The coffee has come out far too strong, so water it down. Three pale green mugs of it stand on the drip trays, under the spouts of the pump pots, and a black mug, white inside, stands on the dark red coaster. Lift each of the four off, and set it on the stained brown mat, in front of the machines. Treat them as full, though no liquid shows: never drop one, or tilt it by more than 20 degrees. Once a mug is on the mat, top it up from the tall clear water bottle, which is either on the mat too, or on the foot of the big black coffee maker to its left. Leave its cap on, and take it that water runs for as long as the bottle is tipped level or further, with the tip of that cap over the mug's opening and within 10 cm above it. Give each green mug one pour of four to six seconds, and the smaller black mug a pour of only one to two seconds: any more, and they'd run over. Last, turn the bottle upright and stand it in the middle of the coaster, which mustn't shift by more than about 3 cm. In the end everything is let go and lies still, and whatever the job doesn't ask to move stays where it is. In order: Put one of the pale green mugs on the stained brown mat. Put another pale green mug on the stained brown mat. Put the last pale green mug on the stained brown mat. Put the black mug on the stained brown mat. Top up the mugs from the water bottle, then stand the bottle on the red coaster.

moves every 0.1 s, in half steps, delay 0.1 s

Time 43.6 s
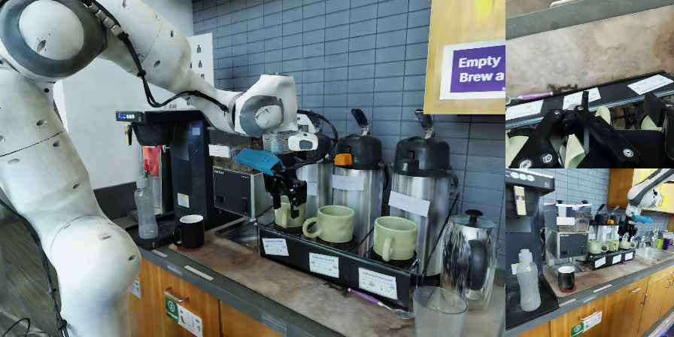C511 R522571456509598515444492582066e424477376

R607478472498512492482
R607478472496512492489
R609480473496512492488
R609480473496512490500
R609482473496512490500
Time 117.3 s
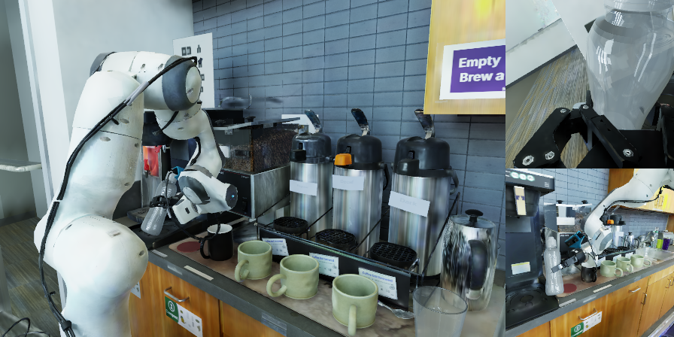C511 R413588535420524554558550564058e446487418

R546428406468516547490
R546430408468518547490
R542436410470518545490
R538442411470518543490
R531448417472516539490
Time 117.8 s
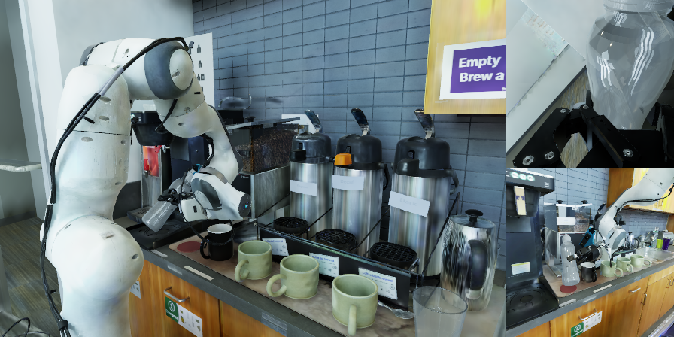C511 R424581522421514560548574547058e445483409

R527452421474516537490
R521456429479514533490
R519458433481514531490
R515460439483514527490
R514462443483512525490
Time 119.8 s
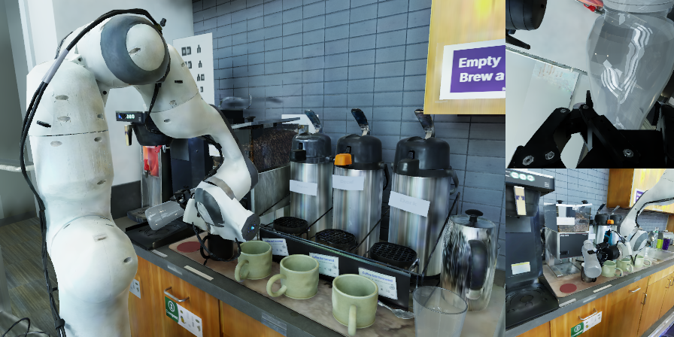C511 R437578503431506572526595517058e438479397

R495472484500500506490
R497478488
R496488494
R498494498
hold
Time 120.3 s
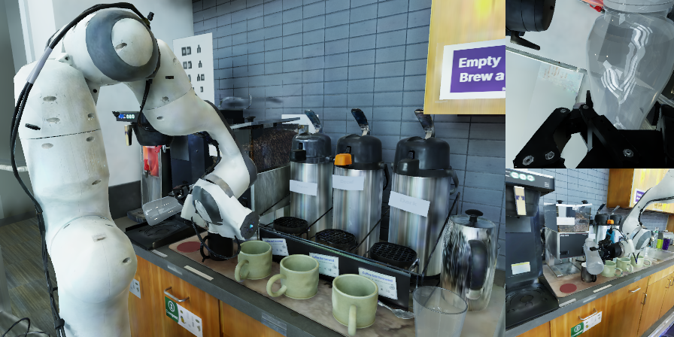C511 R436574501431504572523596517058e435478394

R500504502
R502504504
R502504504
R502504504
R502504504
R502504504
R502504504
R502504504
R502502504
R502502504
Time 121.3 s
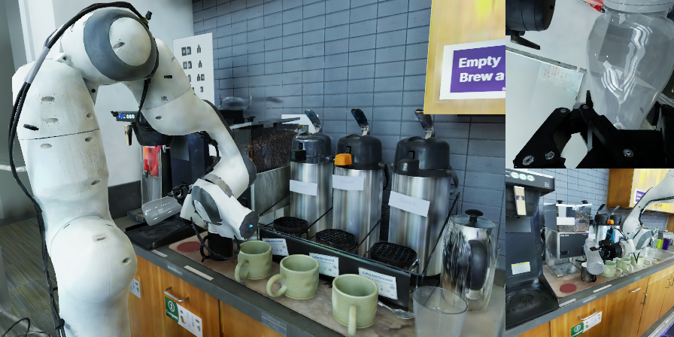C511 R436574501431504572523596517058e435478394

R502500504
hold
hold
hold
hold
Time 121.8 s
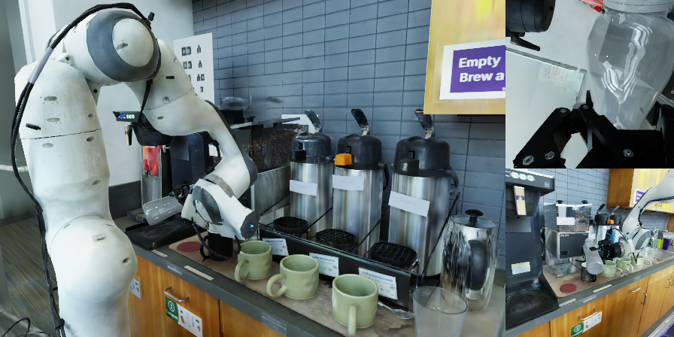C511 R436574501431504572523596517058e435478394

hold
hold
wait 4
R498510498495500514490
R498518498491500528490
R500524498484500541490
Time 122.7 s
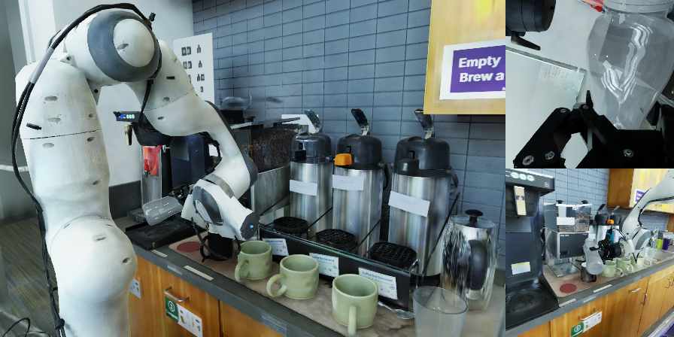C511 R436574501430503572521596517058e437478395

R504526500482502551490
R510518504480502557490
R512510506480502559490
R514504509480502557490
R512500508480502555490
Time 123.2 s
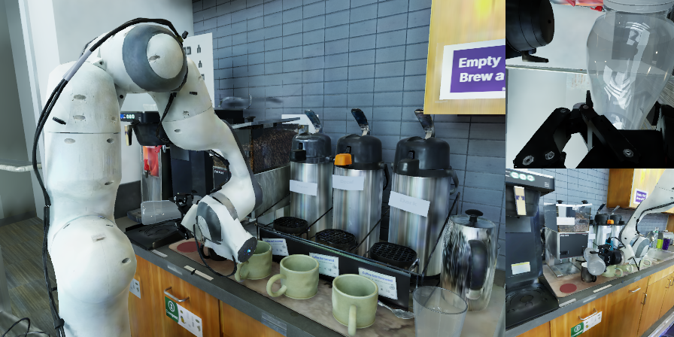C511 R435578500431490572493599507058e446481402

R512498508484500539490
R510496506491500526490
R510494506493500514490
R508492506496500508490
R506492504496500506490
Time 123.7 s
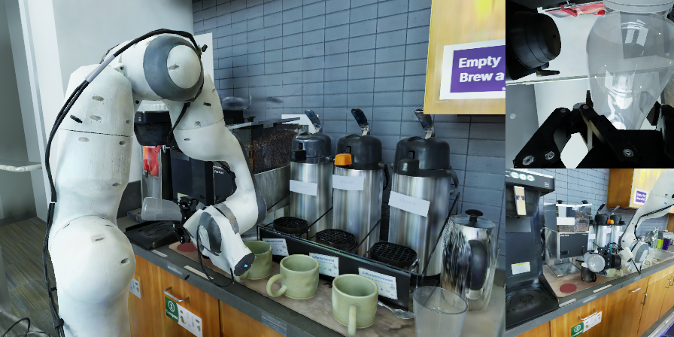C511 R435579501434482573475597502058e452484405

R506492504496500506490
R504494502500500490490
R502496500507500476490
R500496498512500460490
R498500496514500447490
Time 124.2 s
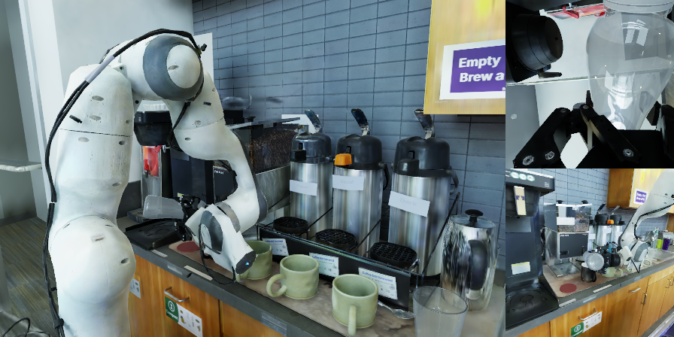C511 R437578502434482573476597503058e451484405

R494498490515498439490
R491494486517496435490
R501492474513500438490
R516492461508504440490
R532502443502508452490
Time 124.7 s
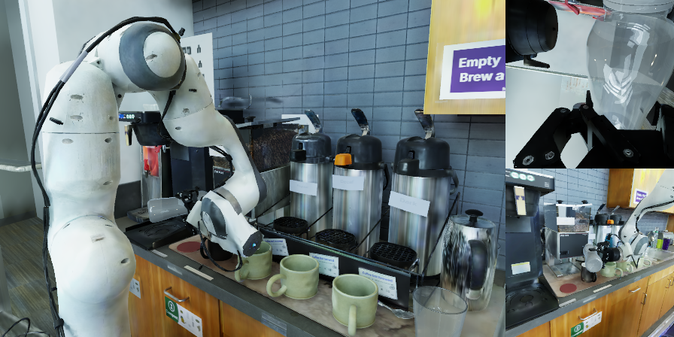C511 R440576502433494574506599513058e444480399

R547508430498514464490
R555516424493516474490
R555522426493518482490
R549524432491516486490
R543524440491514488490
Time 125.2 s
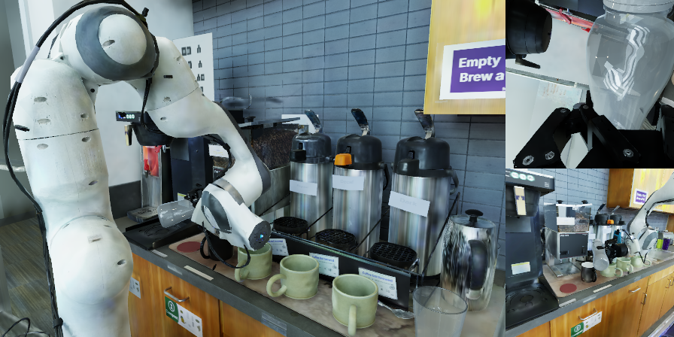C511 R451575494441504580521597510058e436478391

R534522445490510490490
R530520451490510492490
R526520455490508496490
R524520457490506498490
R513516467492504498490
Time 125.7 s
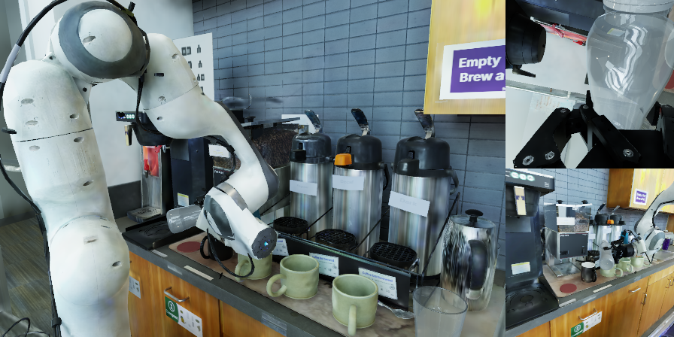C511 R459578487448507585522597505058e435477388

R511516468492502500490
R507518472492502502490
R505516474492500502490
R503520476492500508490
R503522476491498514490
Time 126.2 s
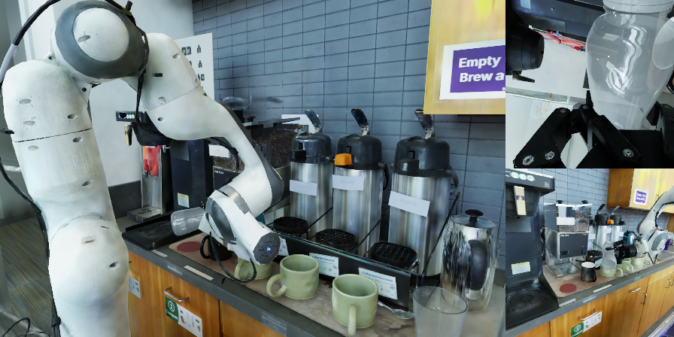C511 R462579484451508587520598502058e436477388

R499522480494498512490
R499522482495496524490
R497522484495496536490
R499520486494494546490
R502520488494494550490
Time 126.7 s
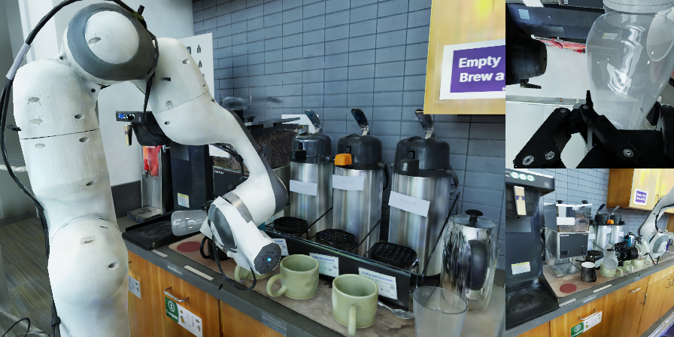C511 R463581483451503587505600499058e440478389

R502516490494494552490
R502514492494494550490
R500512492497494534490
R500510494497494520490
R498506494498494508490
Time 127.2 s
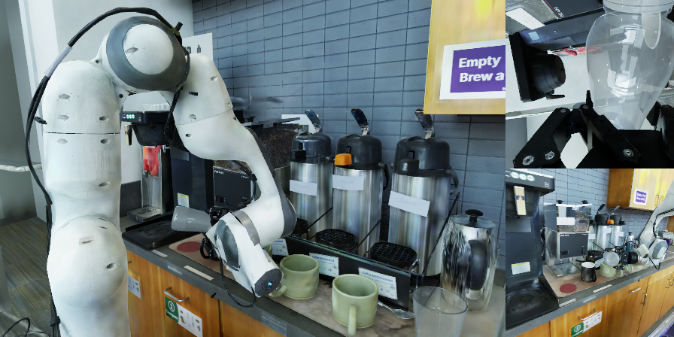C511 R463582482452491587476597497058e451481394

R498502494
R496500494
R494500492
R494502492
R496502494
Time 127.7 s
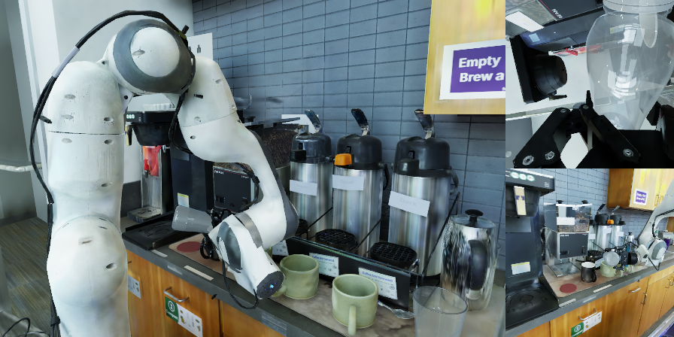C511 R464583482450491586474596495058e453482395

R498502496
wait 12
R500500500502502498490
R500500500502502496490
R500500500502502494490
R500500500502502492490
R500500500502502492490
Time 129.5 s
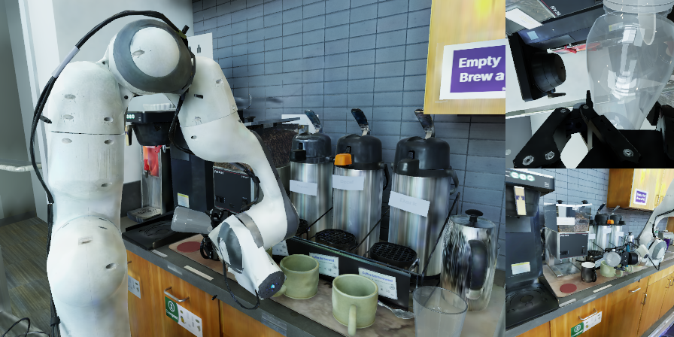C511 R463583481449491586474597495058e453482395

R500500500500500490490
R500500500500500490490
R500500500500500490490
R498500500500500490490
R498502500498500490490
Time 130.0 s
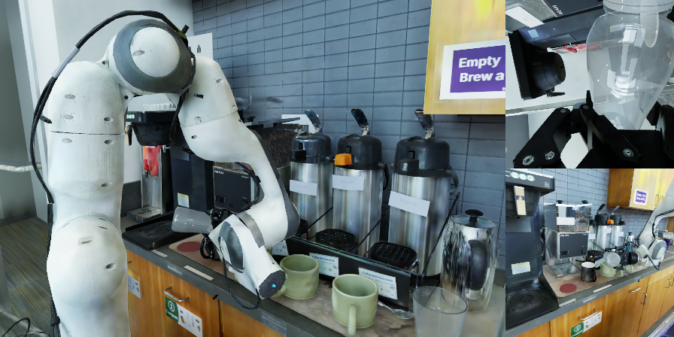C511 R464583481449491586477597497058e453482395

R496502498498500492490
R496500500498500492490
R494500500498500494490
R494500500500500494490
R492502500
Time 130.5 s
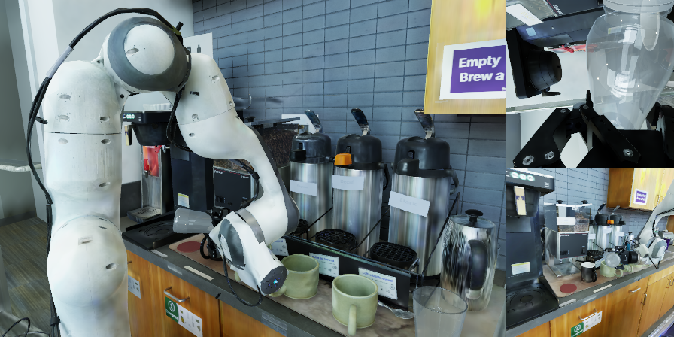C511 R464583481449494586482598496058e451481394

R492502500500500496490
R494504502500500496490
R496502502500500494490
hold
R502498502503500480490
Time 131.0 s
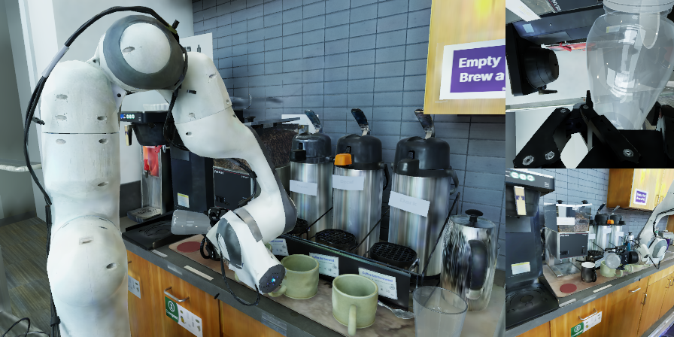C511 R463583481449495586485599497058e449480393

R504496502503500464490
R504490500504500452490
R504484498504500448490
R519476485502504450490
R535472471500508454490
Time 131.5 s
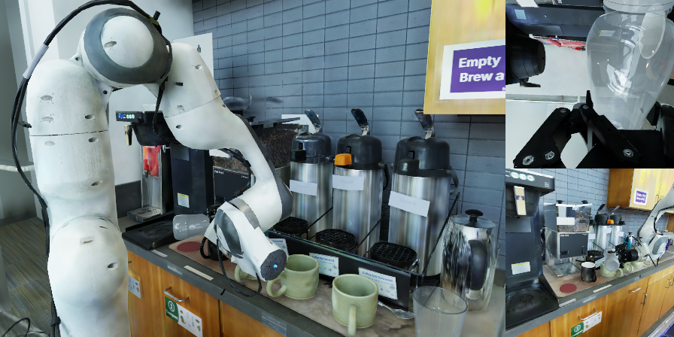C511 R465583481450507586512599499058e442478389

R556476458497514468490
R572480447495518480490
R579488441494522490490
R580494443494522498490
R572496449494520502490
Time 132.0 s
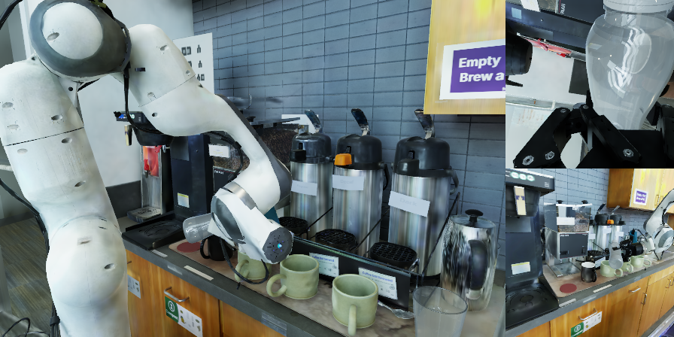C511 R474580474458517589529596495058e432477383

R566498455494518506490
R560498460494516510490
R558498464494514512490
R553498470494514512490
R553498472495512514490
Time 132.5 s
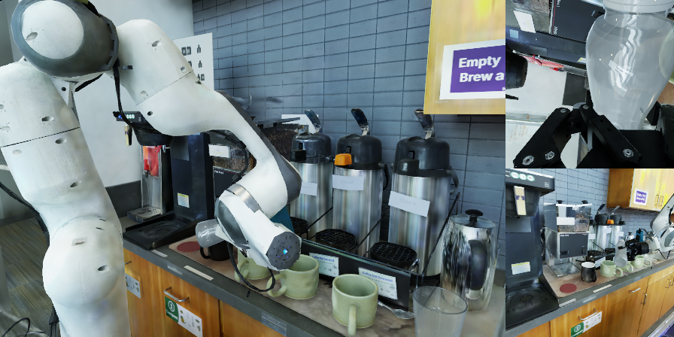C511 R484581467468520592528595489058e431477381

R543498482496508512490
R541498482497506514490
R539502484497506514490
R537502486497506514490
R535508487499504520490
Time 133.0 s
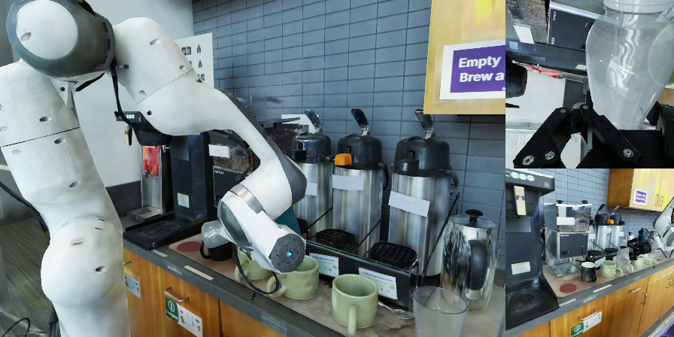C511 R488581464471521593525596486058e431477381

R533512487499504526490
R530512489501502524490
R528510491504502536490
R526510493506500546490
R526508493508500556490
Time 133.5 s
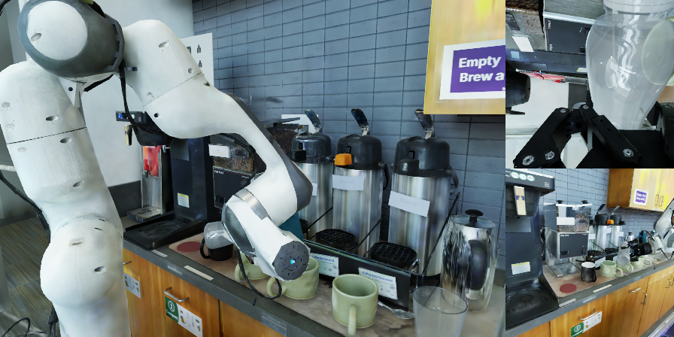C511 R490582463471519594514598485058e435477382

R526510493509500562490
R526508493509500562490
R526506493509500562490
R526504495508500546490
R526502495507500530490
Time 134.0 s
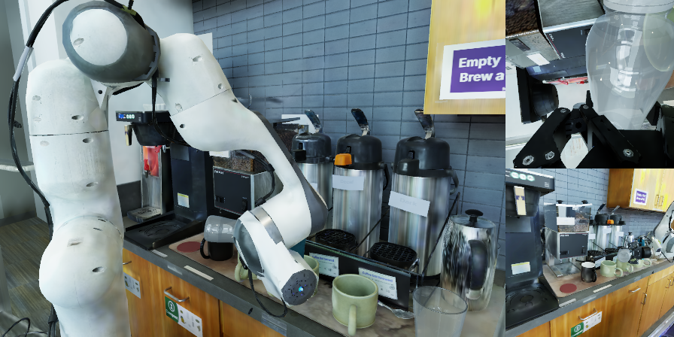C511 R490583462468506594483598488058e447479385

R526498495505500520490
R526494495503500514490
R524492495503500512490
R522494495504500510490
R518498495504500508490
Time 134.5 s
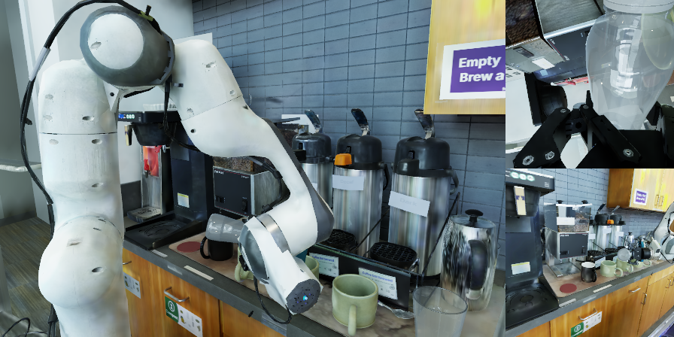C511 R491584462467502594476596489058e452480386

R512502495502500506490
R506504498
hold
hold
R496498500
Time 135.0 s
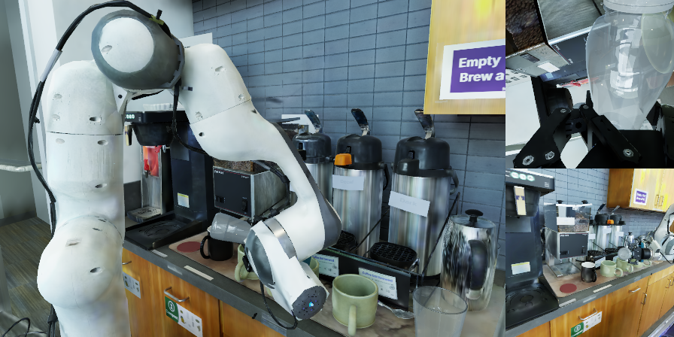C511 R494584462467500595472596491058e455482387

R496496500
R496496500
R498496500
R498496502
R498496502
R498496502
R498496500
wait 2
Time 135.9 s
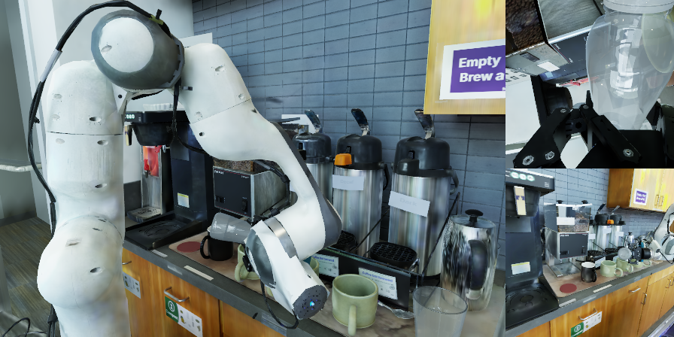C511 R494584462467500594472596491058e455482387

hold
R496502500
R496504500
R496504500
R498502500
R498502500
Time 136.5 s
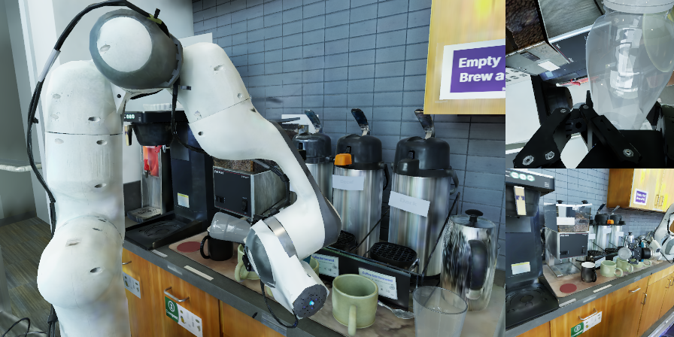C511 R494583462467500594472596491058e454481386

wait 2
R502502502500500498490
R502502502500500496490
R502502502498500494490
R502502502498500492490
R500502502498500490490
R498502502500500490490
R496504502500500490490
R496504502500500490490
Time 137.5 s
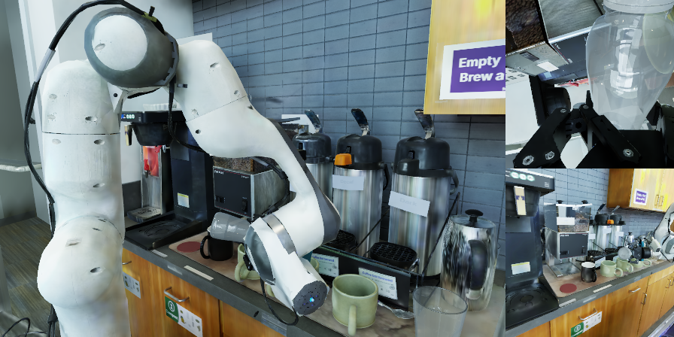C511 R494583462467501595475596490058e453481386

R496506502500500490490
R496506502501500488490
R496504502500500490490
R496502502498500492490
R498500502498500492490
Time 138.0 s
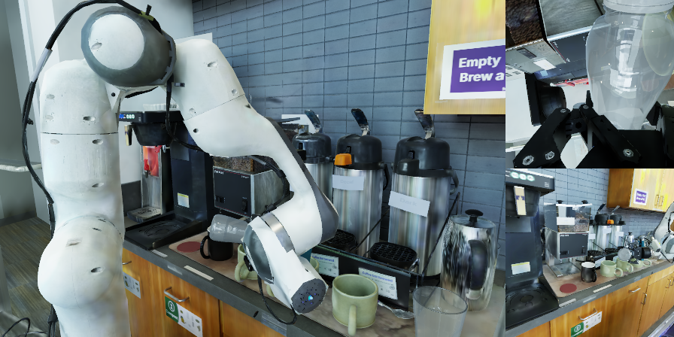C511 R494584462468503595480597490058e452480386

R498500502498500492490
R498500500500498492490
R498500500500498492490
R500500500497500478490
R502500500496500462490
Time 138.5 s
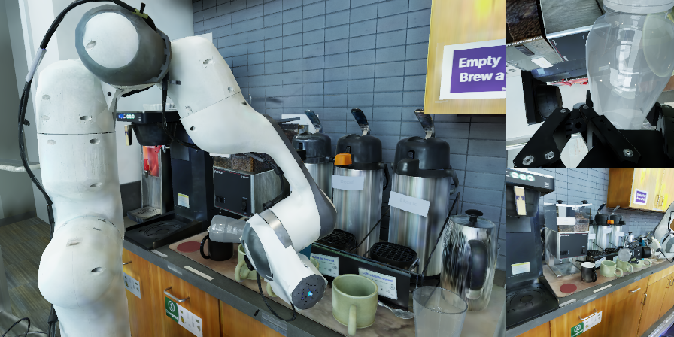C511 R494583462468505594485598489058e450480385

R502494498494500452490
R500484498494498446490
R519478485492504450490
R535474471490508456490
R554478458489514470490
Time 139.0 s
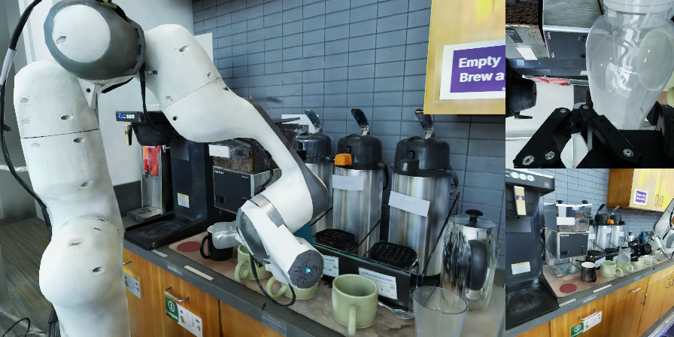C511 R497582461473520594516597484058e440478382

R568482447491516482490
R575490441492520492490
R577498441494520498490
R574500447494518502490
R572502453494516506490
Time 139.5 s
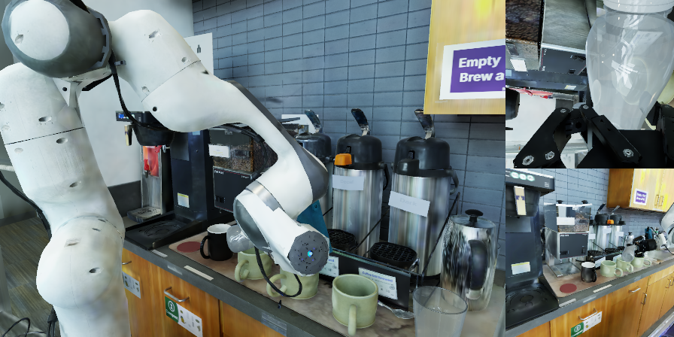C511 R507580453485527595524594477058e433477379

R568502459496514508490
R564504463496512510490
R559508466497512514490
R557512468497510514490
R545512476497506514490
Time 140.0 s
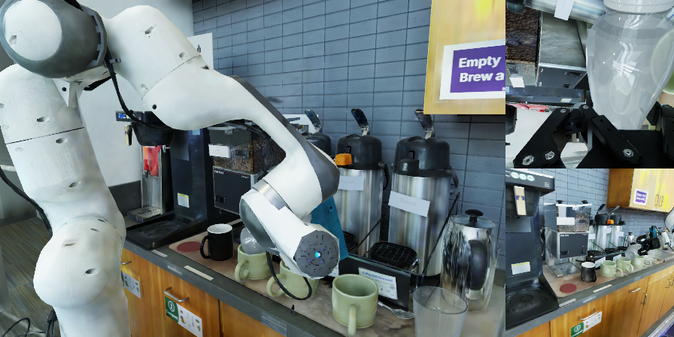C511 R516579446493529595521594473058e434477379

R543514478499506514490
R539514480499504516490
R535514481501504514490
R533514483503504518490
R531516485505502522490
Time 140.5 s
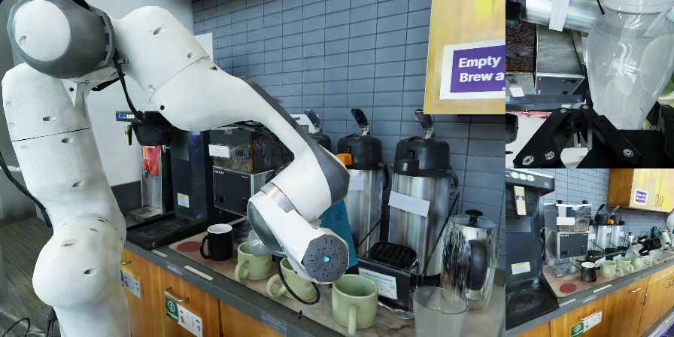C511 R520581443495530595516594471058e437477379

R527512487507502522490
R524514489511500532490
R522514489516500543490
R522514489520498553490
R522514489522498559490
